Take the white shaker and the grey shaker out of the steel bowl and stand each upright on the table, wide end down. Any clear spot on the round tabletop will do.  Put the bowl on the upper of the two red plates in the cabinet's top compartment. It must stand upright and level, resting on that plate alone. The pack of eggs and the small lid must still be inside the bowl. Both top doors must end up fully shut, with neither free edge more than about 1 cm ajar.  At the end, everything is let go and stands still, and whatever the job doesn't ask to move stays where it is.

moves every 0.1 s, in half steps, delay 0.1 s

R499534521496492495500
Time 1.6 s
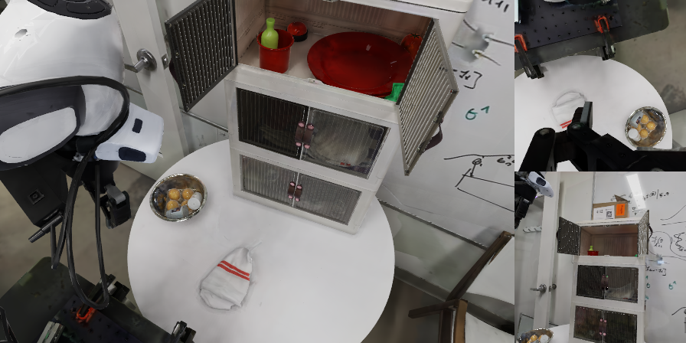C553 R439622327473596498430482569087e394535231

R497570543494484491500
R492612568488472485500
R488642582482462484500
R487656591477452481500
R490660595473446478500
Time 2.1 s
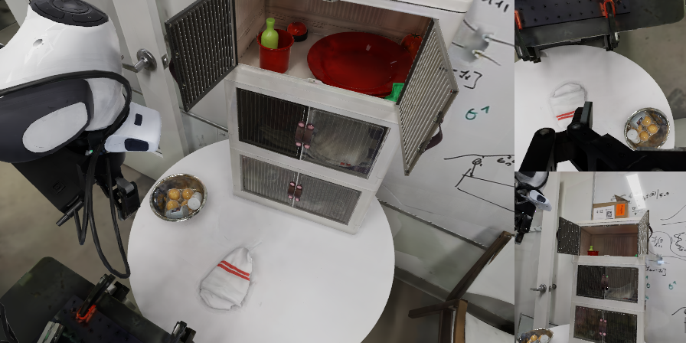C553 R437641339485598488417494556087e403529247

R491658601471434479492
R491654608469428478492
R491652615468416480489
R488654620467410481500
R487656622465404485492
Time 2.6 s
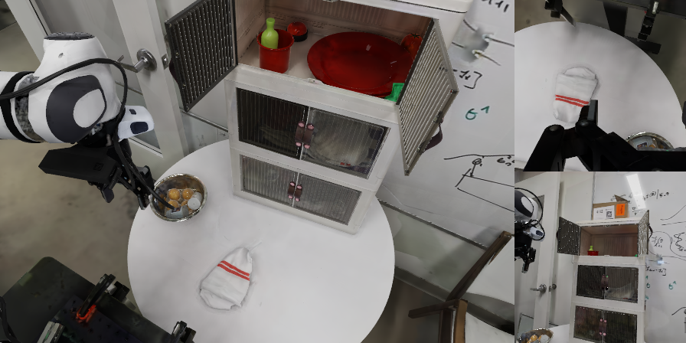C553 R435667356513594470402516507074e415528285

R485656621464400487500
R485656621464398489492
R488654617462396493495
R490652614461396494491
R493650612459396493495
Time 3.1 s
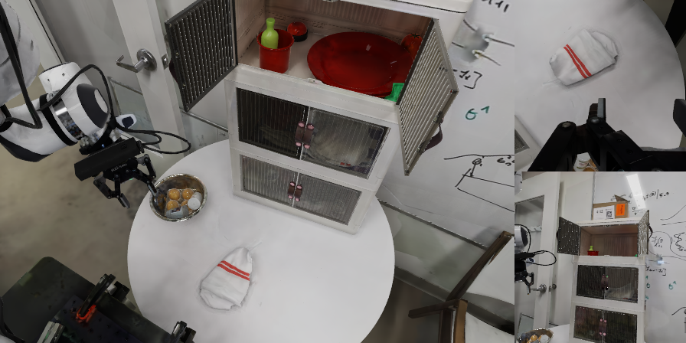C553 R430694376540586470421516441062e421546320

R497650614461402494492
R500652613463406495495
R501654612464416496491
R502656610466422498495
R507658606471432498493
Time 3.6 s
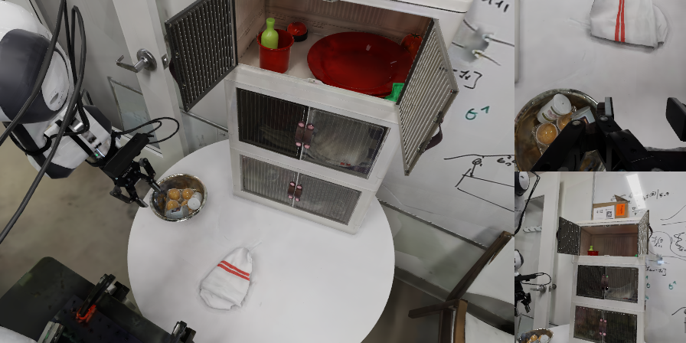C553 R428721394554582481467501406050e418572340

R508662604473436497500
R516648583478450498500
R519634567483462497500
R517590544489476495500
R514552530495486497500
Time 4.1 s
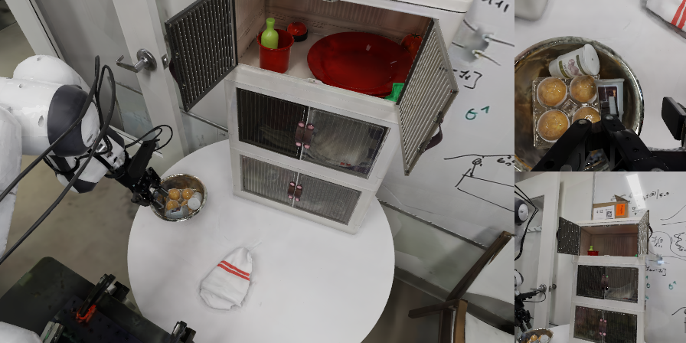C553 R429744405558580487492490401046e416593348

R509520520498492496500
R508502514498494496500
R506496509
R508498503
R507500497
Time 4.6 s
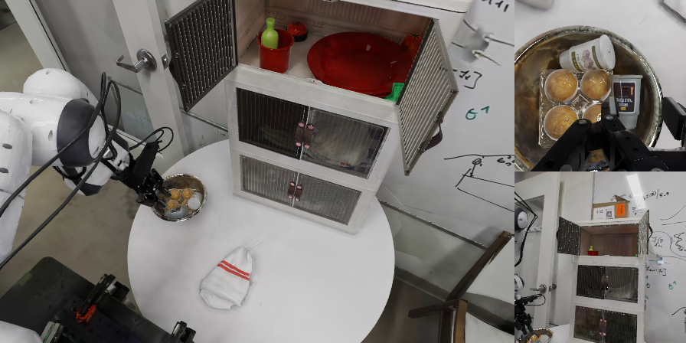C553 R429746408559580488495489401046e415599348

R505502496
R502502497
hold
hold
hold
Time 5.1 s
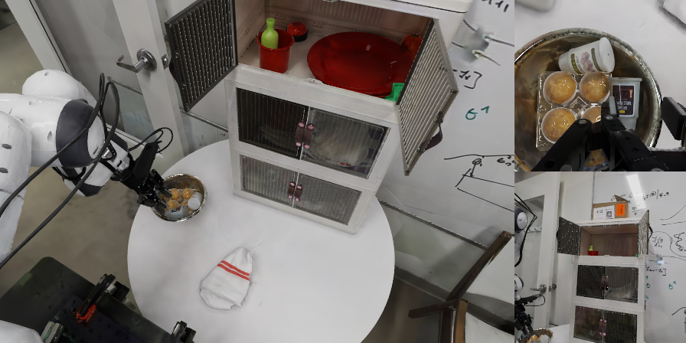C553 R430747407560579488495488401046e415601349

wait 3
R510524499501502503500
R521548501
R525562502501502506500
R523568501500502507500
R517562503502500508500
R510552506504500509500
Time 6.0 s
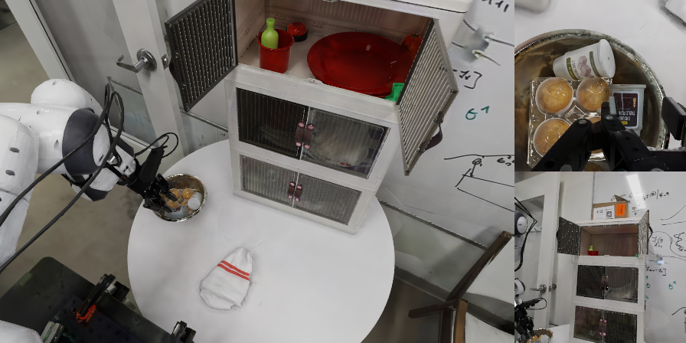C553 R434754406561578486494487401046e415606349

R506544509505500508500
R504538509505500508500
R504536509505500508500
R505536508503500507500
R503530507503500507500
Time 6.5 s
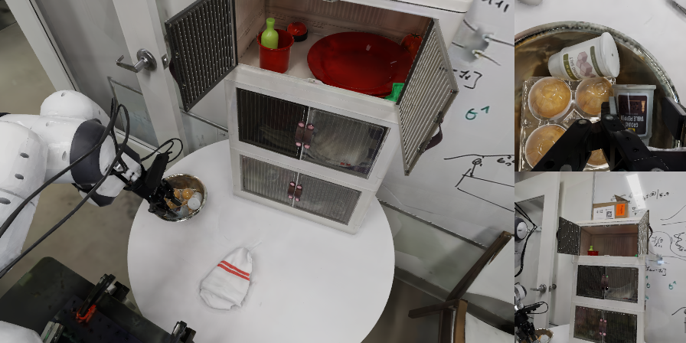C553 R436759406561578486494487401046e416611348

R500524507503500507500
R497516508504500509460
R497514505502500508460
R495512504502500508460
R495512504502500508465
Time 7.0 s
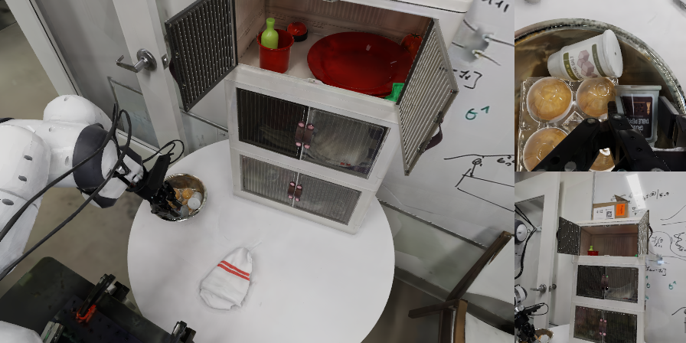C553 R437761407560579487495487401034e416613348

R495512504503500507466
R494510501503500507466
R494510501503500507490
R494510498501500506490
R494510498
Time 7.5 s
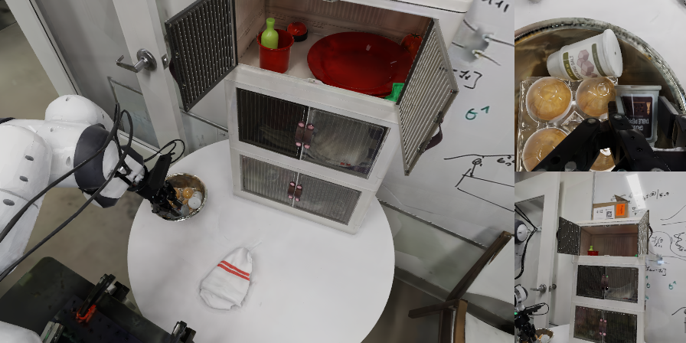C553 R437761407560579487495488401034e416613348

R494510498
R494490498
R494470498
R494432498
R494396494
R495376490
R495368482
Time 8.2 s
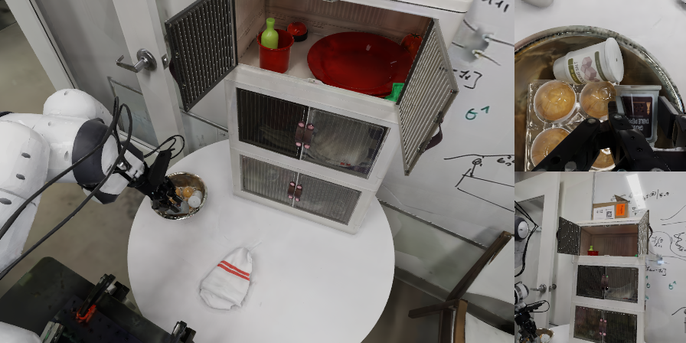C553 R437754410559580489496490401034e417608348

R494398472
R494432465
R494460461
R495476464494504501490
R494482468
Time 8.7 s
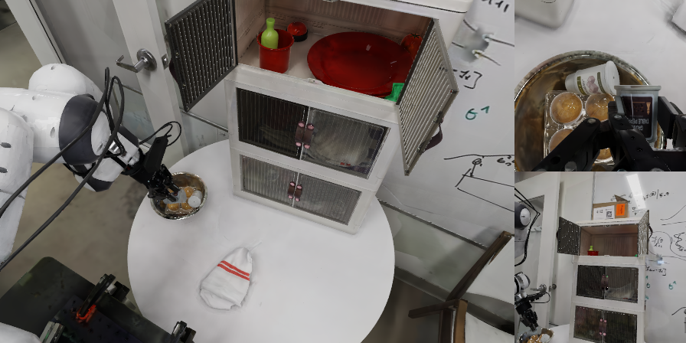C553 R437743410558580489497490401034e418596348

R494480475
R494480480
R495482485
R497488489
R500494493
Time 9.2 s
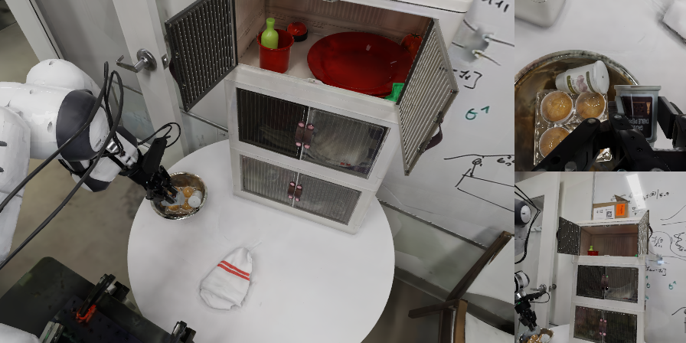C553 R436741407557581488496488401034e418593348

hold
R503504499
R502504501
R502504504
R501504503
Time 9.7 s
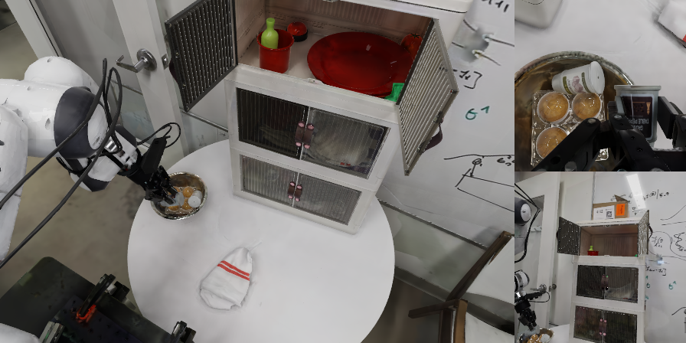C553 R436740406558581487495488401034e419593348

R501504503
R500504504
R500504504
R500504504
R500504504
R500504504
R500504504
R500504504
R501504503
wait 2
